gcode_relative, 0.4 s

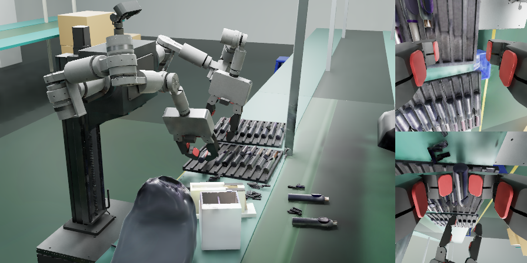R 351 13 86, 5 55 -84, -100 0 -6, 5. L 327 298 92, -25 0 -97, -97 7 25, 106. Camera 935 -1681 852, -32 88 -34, 94 34 0

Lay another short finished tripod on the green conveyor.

T1 G91 G1 X22.3 Y3.1 Z0.8 A0.0 B-0.1 C-3.1 S0.0
T2 G91 G1 X0.2 Y0.0 Z-0.4 A-0.1 B-0.1 C-0.1 S106.0
